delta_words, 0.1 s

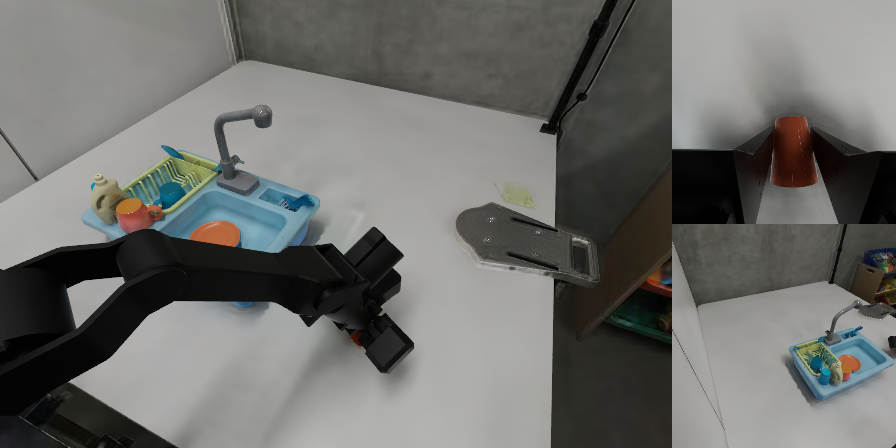R 67 549 310, 38 88 28, 59 0 -81, 33. Camera 576, 1 71 71, 100 -1 0

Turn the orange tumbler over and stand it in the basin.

R down 4 tipleft 1 open 19
